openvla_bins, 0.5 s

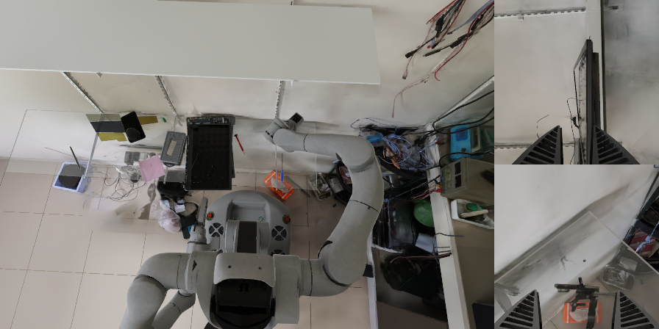R 219 -138 1322, 34 -4 94, 71 67 -22, 77. L -189 165 1241, 11 -94 32, -4 32 95, 30. Camera 1269, 0 -32 -95

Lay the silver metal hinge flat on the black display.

133 127 140 130 132 133 165 128 128 128 128 128 128 67
